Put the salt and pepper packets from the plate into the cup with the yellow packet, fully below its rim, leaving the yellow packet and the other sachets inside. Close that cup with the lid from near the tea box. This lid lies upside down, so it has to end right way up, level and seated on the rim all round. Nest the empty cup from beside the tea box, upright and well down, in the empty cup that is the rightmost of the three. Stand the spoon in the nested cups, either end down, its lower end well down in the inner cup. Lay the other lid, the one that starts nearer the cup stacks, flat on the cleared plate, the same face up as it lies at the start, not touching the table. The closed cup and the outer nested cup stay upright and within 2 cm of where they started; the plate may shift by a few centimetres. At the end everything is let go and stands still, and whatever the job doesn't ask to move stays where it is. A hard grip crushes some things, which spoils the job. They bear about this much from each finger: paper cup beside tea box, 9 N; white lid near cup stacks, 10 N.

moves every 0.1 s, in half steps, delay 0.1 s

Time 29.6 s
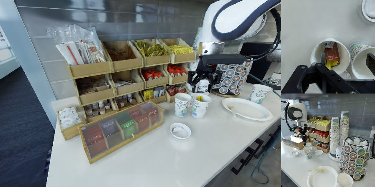C529 R571567369502600491400501493077e633449287

R452506493481354494507
R453510496481354485500
R453512499482354478500
R454512503483358466500
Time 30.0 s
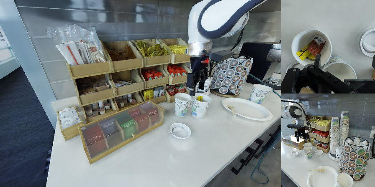C529 R564567364514598486431499428089e627452290

R454512507485360456500
R456514511491362446500
R456516515497364441500
R454516516509368437500
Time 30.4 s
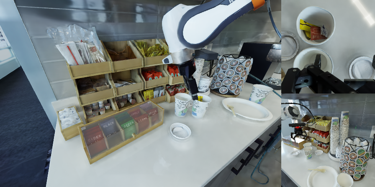C529 R560567362538592496486501401089e618457293

R453516514517370436500
R453518512526376440500
R454522507533382445500
R461536506527408460500
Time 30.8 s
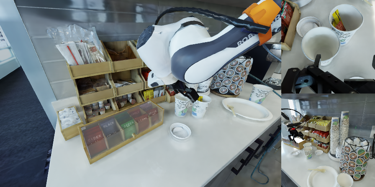C529 R552569363557571541556503417089e607462290

R466552508519430475500
R480552514507456487500
R492548520502474495500
R496534515500486500500
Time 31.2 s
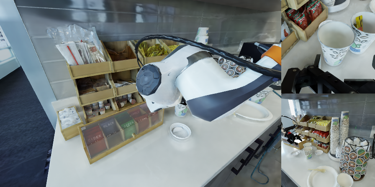C529 R547574364550557565579500439089e603463287

R494522510499490503500
R493516504497490504500
R490514503498492505500
R492514502498492505500
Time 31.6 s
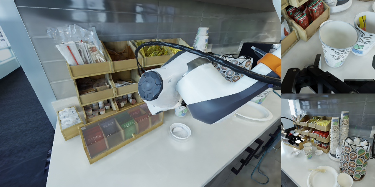C529 R548577365550556567581499441089e602464288

R492512502498492505500
R496512502497494504500
R502508499
R504504498
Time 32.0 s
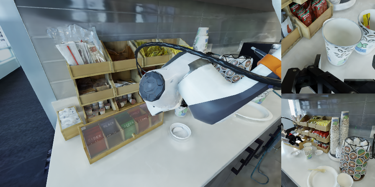C529 R547578366547557568582499443089e602464288

hold
R500496496
R500494496
R501494497
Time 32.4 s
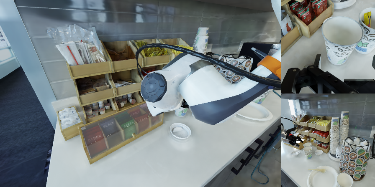C529 R547579366546557568583499444089e602464288

R502494499
R502496499
hold
hold
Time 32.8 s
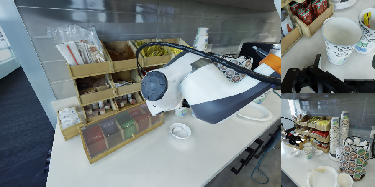C529 R547578366546558568583500444089e603464288

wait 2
R506506508
R511512517
R516518528
R517524534
R517530538
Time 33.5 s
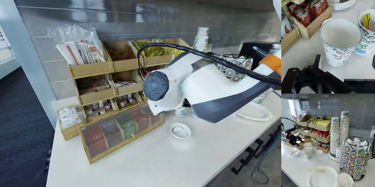C529 R549579367547557567582499443089e603464289

R517534538
R514538538
R514540538
R511538535
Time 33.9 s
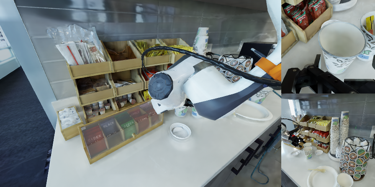C529 R552581372547558567582499443089e604464291

R509534531
R506530526
R503526523
R502522521
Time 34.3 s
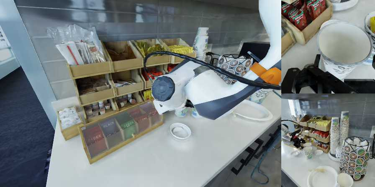C529 R555585375547558567582499443089e603465293

R501522520
R499518516
R497516513
R495514512
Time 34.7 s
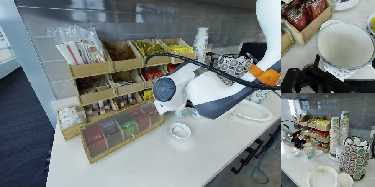C529 R556587377547558567582499443089e603466293

R494512510
R494512510
R496510509
R495508507
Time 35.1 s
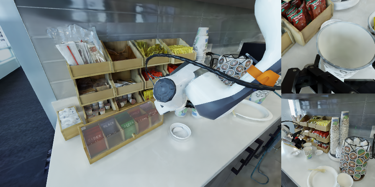C529 R556587378546558567583499444089e603466294

R494502505
R490498503
R492496502
R494498501
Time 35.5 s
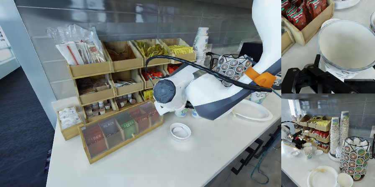C529 R556589378546558567583500444089e602467294

hold
hold
hold
hold
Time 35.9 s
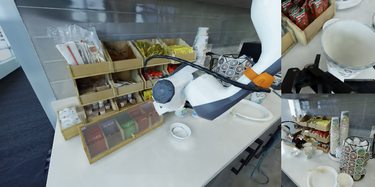C529 R555588379546558568583500444089e601467294

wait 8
R501498497502500499492
R501498497502500499492
R499498498500500500494
hold
hold
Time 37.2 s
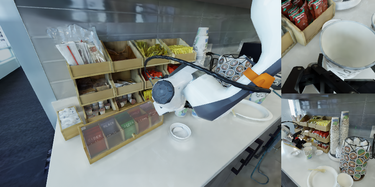C529 R555588379546557568583500444080e601467294

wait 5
R502492499
R502484499
R502474499
R504466498
R504460498
R504458496
R506460495
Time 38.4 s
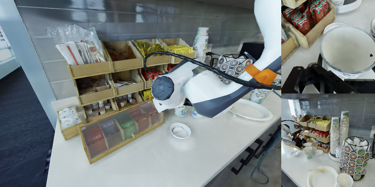C529 R555584379546557568582501443080e602466293

R507464492
R509474491
R508484489
R510490488
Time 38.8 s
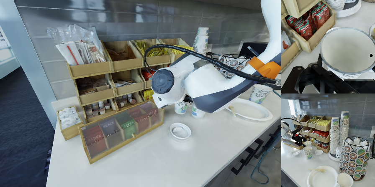C529 R554580380546557568582502443080e604465292

R510494488496498496500
R510494488496498496500
R510494488
R508494489
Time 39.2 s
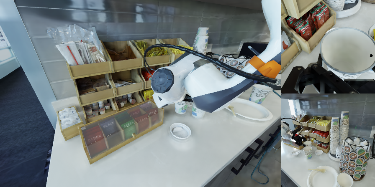C529 R554580380546557568582501443080e604464292

R507496492
R506496495
R504498498
hold
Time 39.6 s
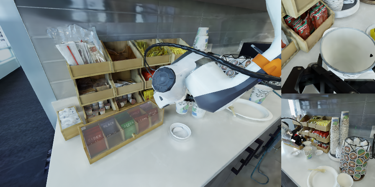C529 R555579378546557568583499444080e605463292

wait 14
R498494501
R498484501
R498454501
R498424501
R500384500
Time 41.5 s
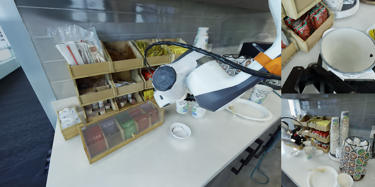C529 R555577378546557568583499444080e607462291

R502354499
R507342496
R513340496
R537362497500502500500
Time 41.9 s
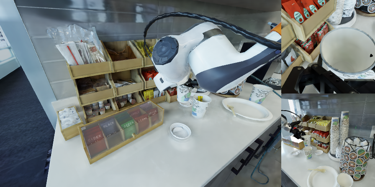C529 R555558380546557568583500444080e613457287

R557386503502504499500
R591424508502508499500
R621456513502510499500
R654484517500514500500
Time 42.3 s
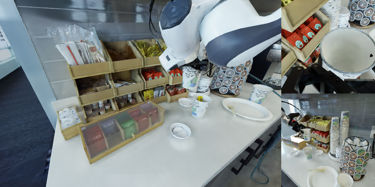C529 R562541381548557567581501441080e623451282

R674498521500514500500
R680504524503514501500
R681506526504512503500
R678506525504510504500
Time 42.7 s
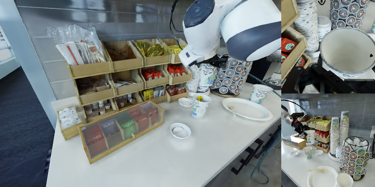C529 R586541386556556561574499433080e633448280

R677506523506510504500
R674506522507512505500
R672508522507512505500
R669508521507512505500
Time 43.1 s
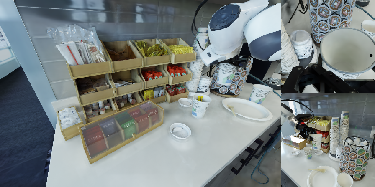C529 R614542391561556556568499427080e643446277

R667508522507512505500
R666508524507514505500
R666508524508514507500
R661510527507512505500
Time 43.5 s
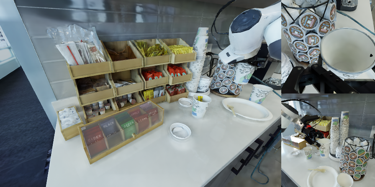C529 R641544396566555550561500421080e650445275

R658512526507510505500
R644516524506506504500
R634520522506504504500
R615522521506500504500
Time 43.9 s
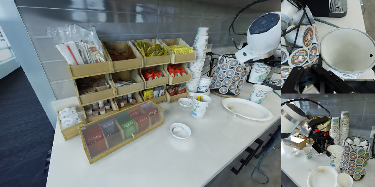C529 R666546400569556546555502416080e654445275

R604526520
R576524518
R552520514
R522514513
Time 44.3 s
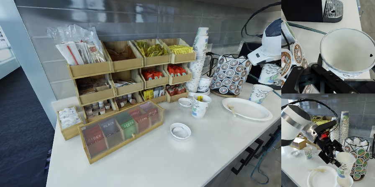C529 R682548402569556546554503416080e656446276

R506508513
R497504513
R497502513
R497500513
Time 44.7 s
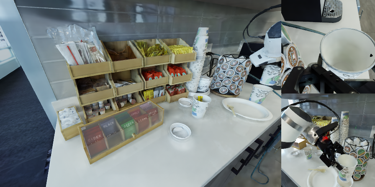C529 R685550402569556546554503416080e655446277

R499500512
R501500511
R502500508
R501500506
